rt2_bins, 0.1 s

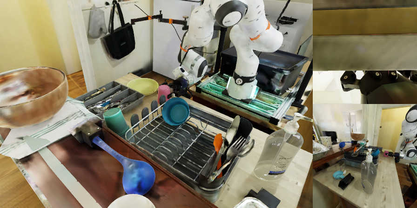R 415 -240 49, 100 0 -2, 0 100 3, 66. Camera 1093 339 611, -60 -56 -57, -68 73 0

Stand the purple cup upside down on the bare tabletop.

0 128 127 127 128 127 128 181
